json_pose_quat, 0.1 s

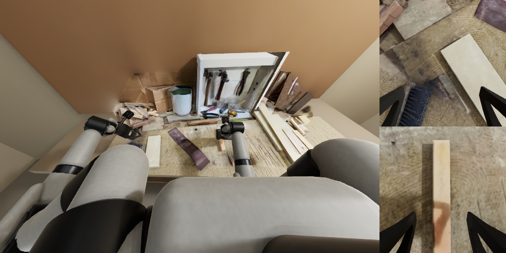R 532 -162 62, 50 -2 -87, -3 -100 1, 61. L 487 409 156, 49 -22 -84, -42 -91 -1, 89. Base. Camera 63 63 646, 70 0 -72, 0 -100 -1
{"right": {"position": [0.532, -0.162, 0.062], "rotation": [0.008, 0.966, -0.014, 0.258], "gripper": 0.061}, "left": {"position": [0.487, 0.409, 0.156], "rotation": [0.057, 0.938, -0.205, 0.275], "gripper": 0.089}, "base": [0.000, 0.000, 0.000]}

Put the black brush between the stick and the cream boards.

{"right": {"position": [0.532, -0.159, 0.064], "rotation": [0.000, 0.966, -0.011, 0.259], "gripper": 0.062}, "left": {"position": [0.487, 0.410, 0.157], "rotation": [0.060, 0.935, -0.217, 0.274]}}
